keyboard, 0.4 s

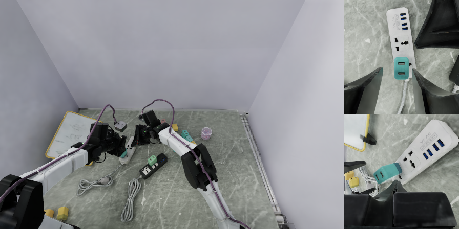R -199 776 486, -78 60 17, 62 69 37, 0. L -255 753 455, 30 70 64, 90 2 -44, 48. Camera 864, 1 74 67, 100 -1 0

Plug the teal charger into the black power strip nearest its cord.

R> d1 L> r1
